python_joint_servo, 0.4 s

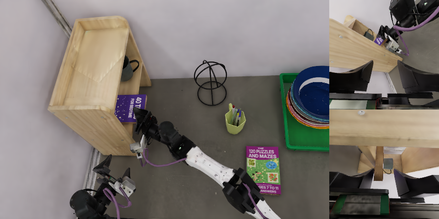R joints 53 151 135 17 -13 -91, 453 299 241, 40 92 0, 0 0 100, 64. L joints 31 27 44 -32 50 57, 228 315 306, 93 -33 -17, -35 -63 -69, 76. Camera 2 -14 1154, 45 19 -87, 9 -98 -17
right.servo_j([0.923, 2.643, 2.360, 0.290, -0.235, -1.589])
right.gripper.move(0.064)
left.servo_j([0.538, 0.473, 0.768, -0.558, 0.879, 0.990])
left.gripper.move(0.076)

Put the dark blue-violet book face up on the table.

right.servo_j([0.933, 2.653, 2.363, 0.272, -0.231, -1.595])
